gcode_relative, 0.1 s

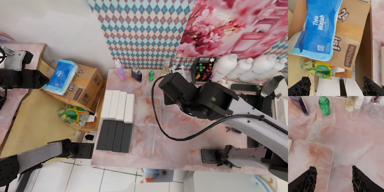R 271 -104 234, 57 12 -81, 20 -98 0, 43. L 274 441 301, 46 0 -89, -1 -100 0, 59. Camera 50 -2 712, 37 3 -93, 4 -100 -2

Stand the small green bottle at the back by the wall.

T1 G91 G1 X0.1 Y-0.2 Z0.6 A0.0 B0.0 C0.0 S44.7
T2 G91 G1 X0.0 Y0.0 Z0.0 A0.0 B0.0 C0.0 S60.4
